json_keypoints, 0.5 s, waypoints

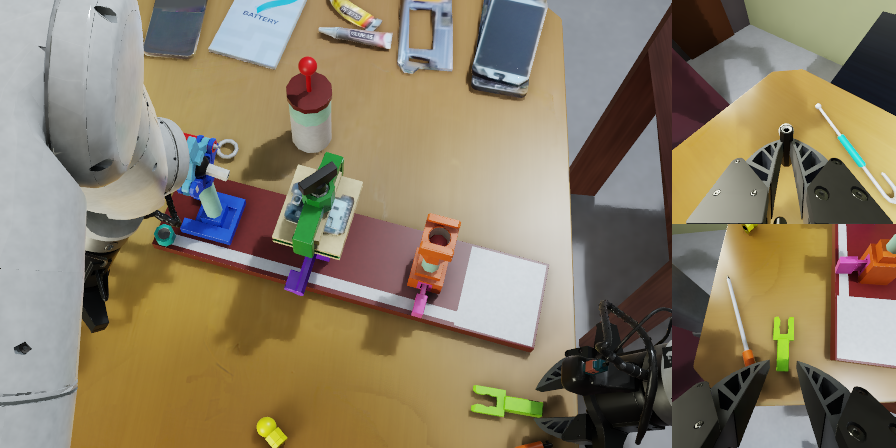R 253 -177 32, 0 49 -87, 100 -7 -4, 33. L 291 388 56, -37 47 -80, 79 62 -1, 14. Camera 92 42 834, 40 4 -91, 11 -99 0
{"right": {"points": [253.3, -236.1, 136.7, 226.5, -175.5, 33.2, 279.3, -179.0, 31.0]}, "left": {"points": [335.6, 331.7, 152.1, 304.2, 398.5, 56.0, 277.5, 377.7, 56.2]}}

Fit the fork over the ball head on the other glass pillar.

{"right": {"points": [252.3, -227.7, 121.1, 225.1, -167.2, 17.6, 278.9, -170.9, 15.4]}, "left": {"points": [335.6, 331.8, 152.2, 298.8, 394.3, 56.1, 283.0, 382.0, 56.2]}}
